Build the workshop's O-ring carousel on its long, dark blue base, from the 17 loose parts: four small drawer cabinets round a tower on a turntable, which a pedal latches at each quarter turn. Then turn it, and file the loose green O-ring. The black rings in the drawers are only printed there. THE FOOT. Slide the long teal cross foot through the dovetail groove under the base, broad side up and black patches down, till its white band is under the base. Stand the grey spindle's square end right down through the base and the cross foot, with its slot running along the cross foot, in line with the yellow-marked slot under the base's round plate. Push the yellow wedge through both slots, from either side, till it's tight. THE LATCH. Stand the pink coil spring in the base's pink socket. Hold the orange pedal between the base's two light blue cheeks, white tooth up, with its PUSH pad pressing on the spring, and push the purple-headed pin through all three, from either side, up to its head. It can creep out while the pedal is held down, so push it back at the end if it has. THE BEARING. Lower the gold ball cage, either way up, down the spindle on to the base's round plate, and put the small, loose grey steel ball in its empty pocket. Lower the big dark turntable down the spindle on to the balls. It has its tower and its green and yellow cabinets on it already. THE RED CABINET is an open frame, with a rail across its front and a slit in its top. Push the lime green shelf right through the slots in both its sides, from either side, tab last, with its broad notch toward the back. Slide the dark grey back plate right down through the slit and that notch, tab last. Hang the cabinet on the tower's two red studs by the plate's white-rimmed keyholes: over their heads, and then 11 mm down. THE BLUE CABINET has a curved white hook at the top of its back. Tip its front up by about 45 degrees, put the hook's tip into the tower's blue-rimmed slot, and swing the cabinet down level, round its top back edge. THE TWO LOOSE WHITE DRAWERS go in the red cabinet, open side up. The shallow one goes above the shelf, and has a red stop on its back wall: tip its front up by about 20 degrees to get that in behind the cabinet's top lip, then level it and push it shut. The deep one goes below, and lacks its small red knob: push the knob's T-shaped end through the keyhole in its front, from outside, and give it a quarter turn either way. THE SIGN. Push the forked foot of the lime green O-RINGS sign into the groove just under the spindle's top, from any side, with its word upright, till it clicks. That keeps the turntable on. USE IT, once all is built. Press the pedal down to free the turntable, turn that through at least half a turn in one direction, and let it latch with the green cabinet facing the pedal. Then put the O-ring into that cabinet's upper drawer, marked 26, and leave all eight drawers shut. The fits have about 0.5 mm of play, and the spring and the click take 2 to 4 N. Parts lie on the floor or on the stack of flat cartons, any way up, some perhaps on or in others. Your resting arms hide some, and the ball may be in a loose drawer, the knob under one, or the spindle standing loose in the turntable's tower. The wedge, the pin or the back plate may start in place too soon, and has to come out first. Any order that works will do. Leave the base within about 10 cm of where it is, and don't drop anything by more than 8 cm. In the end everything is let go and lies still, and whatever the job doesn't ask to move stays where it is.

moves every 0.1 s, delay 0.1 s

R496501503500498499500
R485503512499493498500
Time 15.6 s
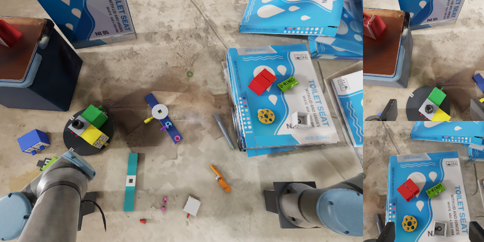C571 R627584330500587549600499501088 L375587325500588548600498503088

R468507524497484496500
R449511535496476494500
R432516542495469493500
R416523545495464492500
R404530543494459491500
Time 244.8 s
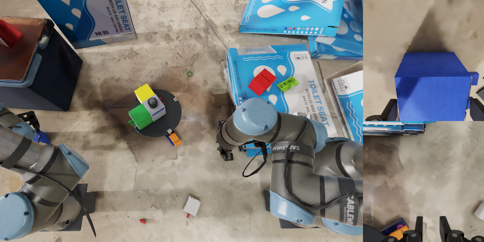C571 R537667285499600500510500401023 L318723300479597485557499418087

L499502500
hold
hold
hold
hold
L500500500500500500460
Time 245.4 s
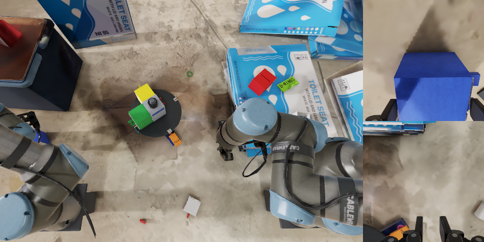C571 R537667285499600500510500401023 L318724300479597485557499418087

L500500500500500500460
L500500500500500500460
L500500500500500500460
L500500500500500500460
L500500500500500500460
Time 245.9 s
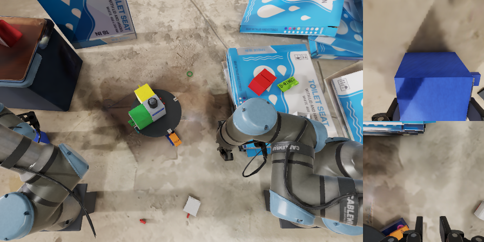C571 R537667285499600500510500401023 L318724300479597485557499418079

L504478500501499499490
L508456499502498498490
L526448498506493495490
L540458497510490491490
L533478498508492493490
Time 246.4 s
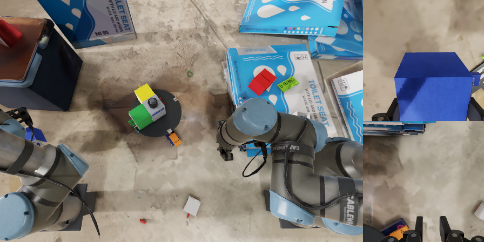C571 R537667285499600500510500401023 L326709300486599490562501422079

L513490499503497497490
hold
hold
hold
hold
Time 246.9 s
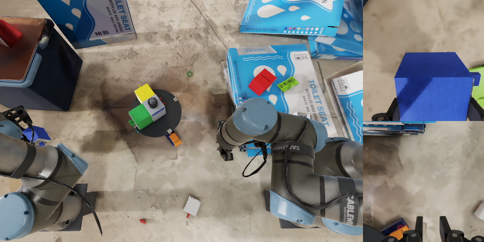C571 R537667285499600500510500401023 L329706300489599493564501424079

L502500501500499500490
L510501502501497498490
L522501503501495495490
L535502504501492491490
L546501504499489489490
L556500503498486487490
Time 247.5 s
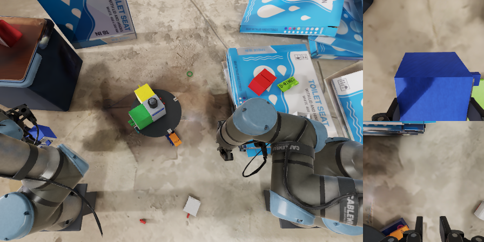C571 R537667285499600500510500401023 L340707301499600493571496430079

L565498500497484486490
L572496497495482485490
L577494492493481484490
L580490488490480484490
L582487483487479484490
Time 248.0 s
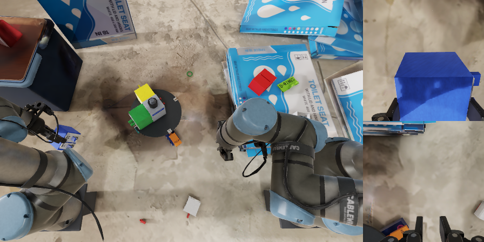C571 R537667285499600500510500401023 L373704299526596488584471454079

L582483479484478485490
L580481475482478486490
L575478471480479488490
L570477469479481489490
L564476468478482491490
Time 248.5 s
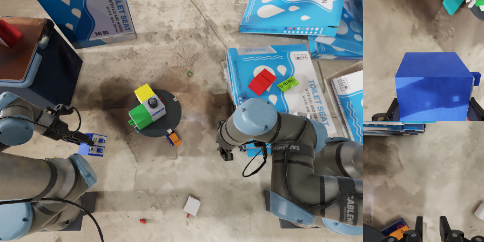C571 R537667285499600500510500401023 L409695288552582475584446496079

L558476469479484493490
L550477471479486495490
L542479474482488496490
L533483478484490497490
L524487483488493498490
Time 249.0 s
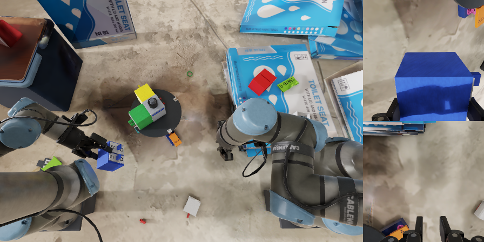C571 R537667285499600500510500401023 L429686277564568465577443529079

L514492489492496499490
L506496495497499499490
L502499499
hold
hold
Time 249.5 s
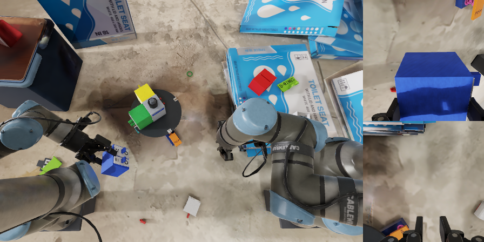C571 R537667285499600500510500401023 L434683273567564462574444537079

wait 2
L503502503500499501490
L511505513500499502490
L525510524501499504490
L542513533502499504490
L560514533502499503490
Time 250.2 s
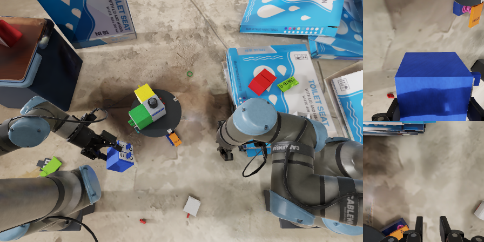C571 R537667285499600500510500401023 L440686279565567464576446538079

L575512528
L584510516499500498490
L583507503498501496490
L570505494498501495490
L546502492498501497490
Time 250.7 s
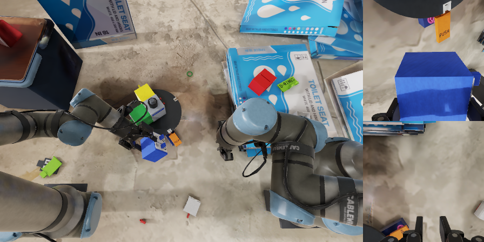C571 R537667285499600500510500401023 L474690288566566464575445538079

L521501495
L505500499
hold
hold
hold
R495502499498507503540
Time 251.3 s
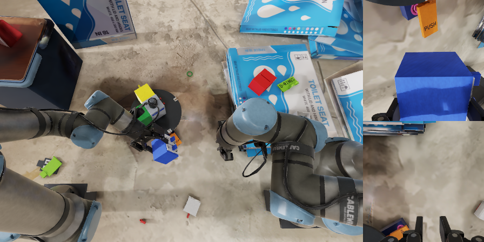C571 R537667285499600500510500401023 L482691286567564463574445538079

R490504498496514507540
R487506497495519509540
R487506497495519509540
R487505498495519509539
R487505498495520509526
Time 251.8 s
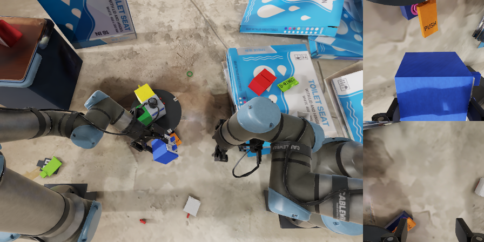C571 R531669284485599495485493401074 L482691286567564463574445538079

R486505498495520509514
R486506497495520509500
R486506497495519510500
R487506497495519509500
R487505497494519509500
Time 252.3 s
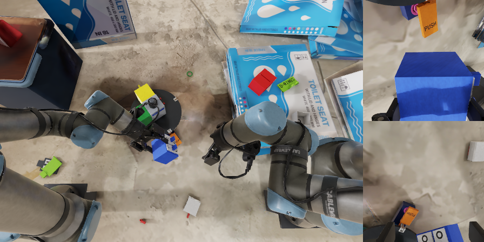C571 R525671283470595494460482410087 L482691286567564463574445538079

R487505497494519509500
R487506498495519510500
R486506498495519509500
R486506498495519509500
R486505497495519509500
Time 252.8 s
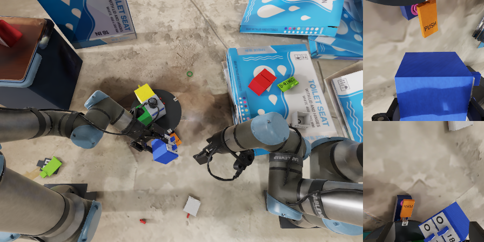C571 R518673282454589498437466430087 L482691286567564463574445538079

R487506497495519509500
R487505498495519509500
R487506498495519509500
R487505498495519509500
R487506498495519509500
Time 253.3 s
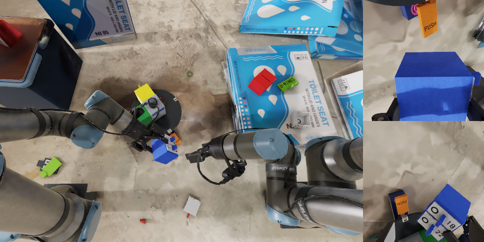C571 R512676280442581507426451455087 L482691286567564463574445538079

R487505498495519509500
R492504499497512506500
R492503499497511505500
R492503500497511506500
R491504498496513506500
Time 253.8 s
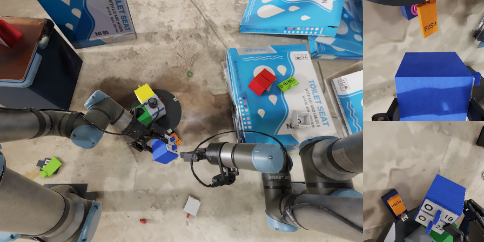C571 R507677280436575517424440476087 L482691286567564463574445538079

R493504499497511506500
R493503499497511505500
R494503499497510505500
R494502499498509504500
R495502499498508504500
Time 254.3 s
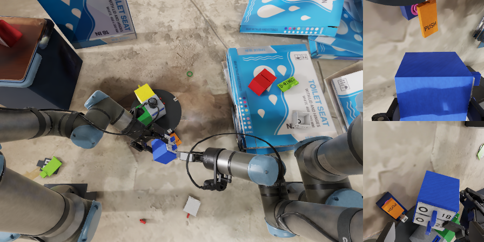C571 R504678279433571524426433490087 L482691286567564463574445538079

R495502500498508503500
R496502500498507503500
R496502500499506503500
R496502499499505503500
R497502499499505502500
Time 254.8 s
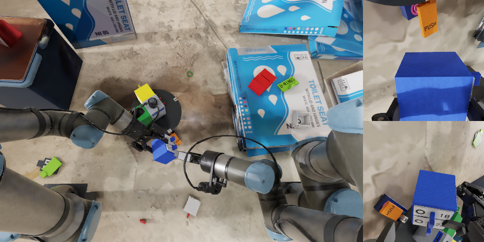C571 R502679279432567530429429501087 L482691286567564463574445538079

R497501500499504502500
R497501500499504502500
R497501500499503502500
R497501499499504502500
R498501500499504502500
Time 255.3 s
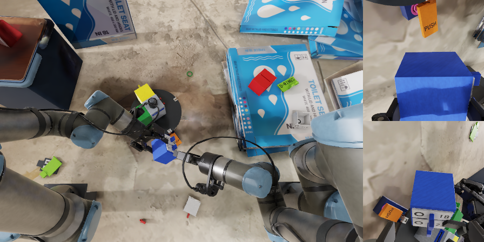C571 R501680279432566532432427506087 L482691286567564463574445538079

R497501500499504502500
R497501500499503502500
R497501499499503502500
R498501500499504502500
R497501500499504501500
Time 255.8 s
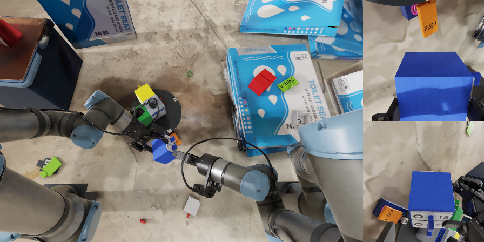C571 R500680279432565535434425511087 L482691286567564463574445538079

R497501500499504501500
R498501499499503501500
R499500500
hold
hold
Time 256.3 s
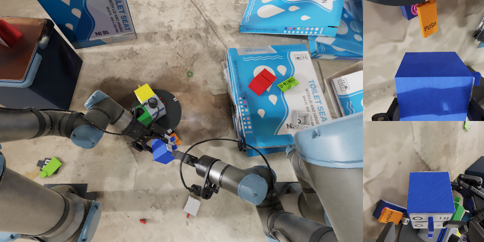C571 R499681278433564537436425515087 L482691286567564463574445538079

hold
R496503502
R492507505
R489510507
R490510507
R493507504
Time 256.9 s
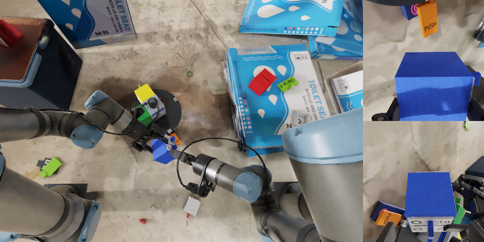C571 R495683280433564537436425515087 L482691286567564463574445538079

R494506503
R494506504
R493507504
R494506504
R494506503
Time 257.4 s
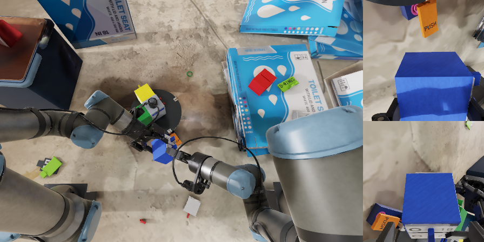C571 R492686282433564537436425515087 L482691286567564463574445538079

R495505504
R495505503
R496504503
R496505502
R497504502
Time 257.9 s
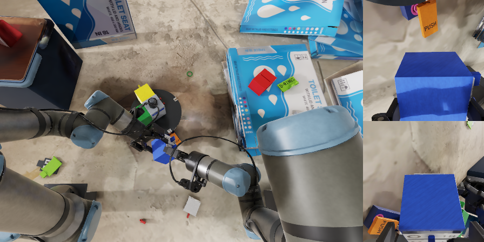C571 R490688283433564537436425515087 L482691286567564463574445538079

R497504502
R497503502
R497503502
R498502502
R498502502
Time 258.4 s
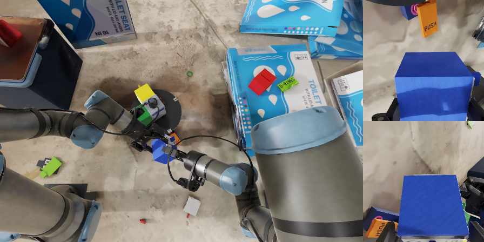C571 R489690284433564537436425515087 L482691286567564463574445538079

R498502501
R498502501
R499502501
R498502501
R498502501
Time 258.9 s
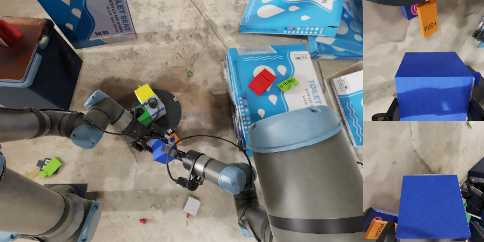C571 R488691284433564537436425515087 L482691286567564463574445538079

R498502501
R499503502
R498502502
R498502502
R498502501
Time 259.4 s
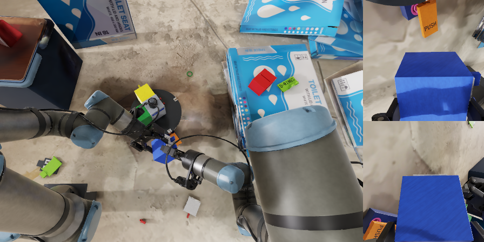C571 R487691285433564537436424515087 L482691286567564463574445538079

R499502501
hold
hold
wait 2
R500500500500500500460
R500500500500500500460
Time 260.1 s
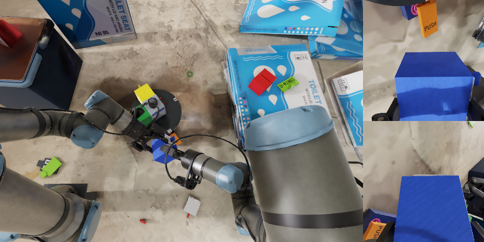C571 R487692285433564537436425515087 L482691286567564463574445538079

R500500500500500500460
R500499500500500501460
R500499500500500501460
R500499500500500501460
hold
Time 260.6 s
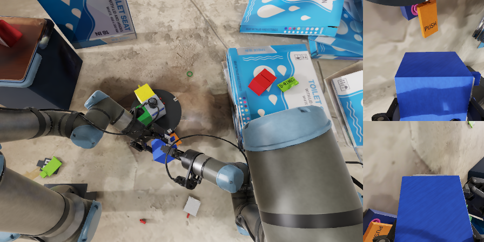C571 R487692285433564537436424515073 L482691286567564463574445538079

hold
L500500500500500500514
L500500500500500500508
L500499500500501500508
L500499500500501500505
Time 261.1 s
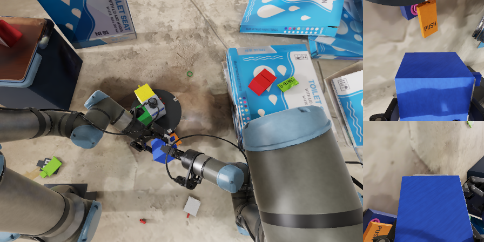C571 R487691285432563537437424515073 L482691287567564463574445538085

L488489506
L477479512
L468470519
L468469519
L479480512
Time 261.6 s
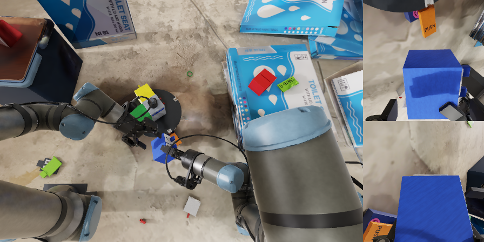C571 R487692285432563538437424515073 L473682292567564462574445538087

L491492505
hold
hold
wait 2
L494499501502500502500
L479498506506501507500
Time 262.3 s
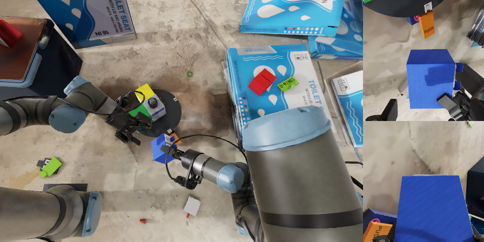C571 R487692285432564537437424515073 L470680293567564462574445537087

L457495512511502514500
L435492517515502521500
L419487519518501526500
L409482518518500529500
L407477515517498530500
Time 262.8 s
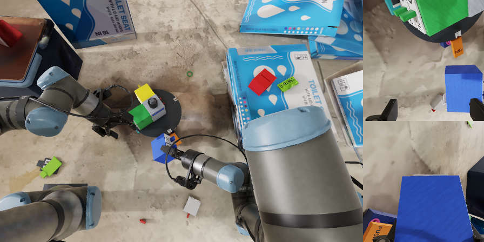C571 R487692285432564537437424515073 L441676300540589479590465525087

L414475509514497528500
L430477504511496524500
L455484501507497515500
L480492500503498507500
L495498500
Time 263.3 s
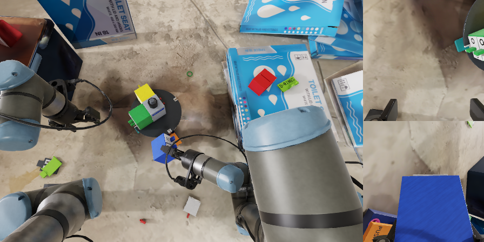C571 R487692285432564537437424515073 L414667302510599494596492526087

hold
hold
hold
R500499501504495495490
R500498503509489491490
R500495505513485488490
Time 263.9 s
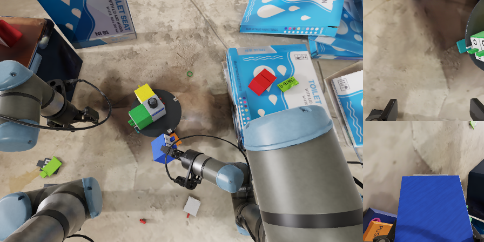C571 R487692285433565537434426510073 L413667302509599495596492526087

R501495505513485488490
R501496505512486488490
R501497505512486489490
R500497505511485489490
R501497505511485488490
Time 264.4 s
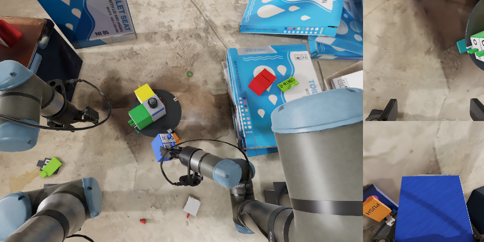C571 R487691287438570535422441479073 L413667302509599495596492526087

R501496506511485488490
R501497505512485488490
R500497505511484489490
R500498505511484489490
R501497506510484489490
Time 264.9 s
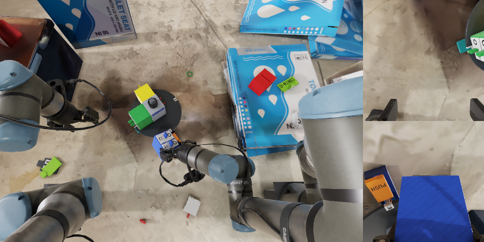C571 R488690289443576533421463451073 L413667302509599495596492526087

R501497505510484489490
R501497505509483489490
R500498505509483489490
R500498505510483488490
R501498505510483489490
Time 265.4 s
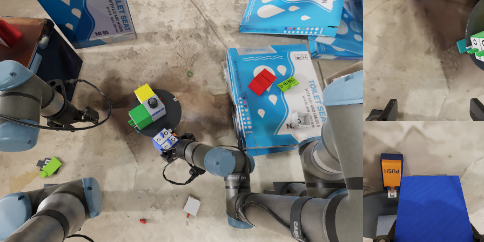C571 R488690291449580531433486427073 L413667302509599495596492526087

R501498505509483489490
R501498506508483489490
R500497505508483489490
R501498506508482490490
R501498505508482490490
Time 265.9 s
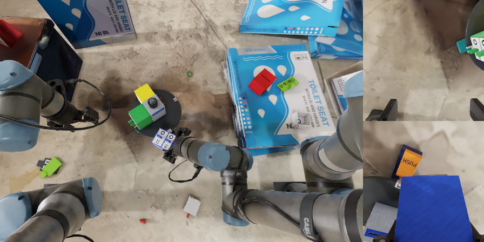C571 R488689293456585529458509410073 L413667302509599495596492526087

R501498506507481490490
R500497505507481490490
R501498506507481490490
R501498505507482490490
R501498505507482490490
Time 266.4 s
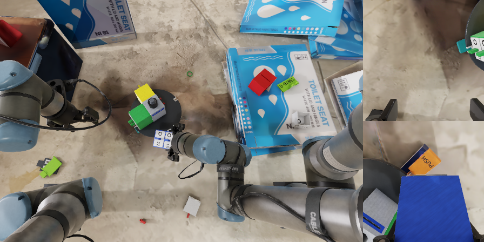C571 R489689295462588527486523404073 L413667302509599495596492526087

R500498505507481490490
R501498505506481490490
R501498506505481490490
R501498506505481491490
R500498506505480491490
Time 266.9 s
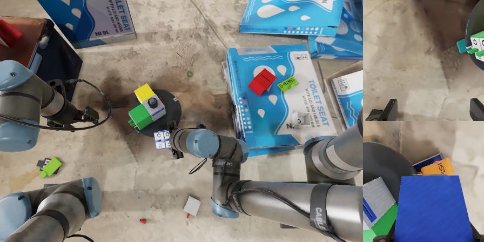C571 R489689297470592525523532408073 L413667302509599495596492526087

R500498505505479492490
R500497505504479491490
R501498505504480491490
R501498506504480491490
R501499506504480492490
